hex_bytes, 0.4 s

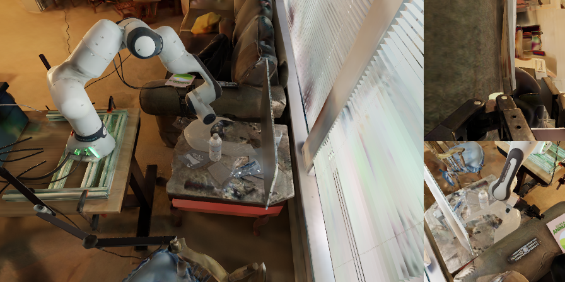R -139 927 1129, -38 22 90, 1 -97 24, 31. Camera 1112, 0 78 63, 100 0 0

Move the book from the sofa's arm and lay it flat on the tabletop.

7FE7FF8097F68087F1A50
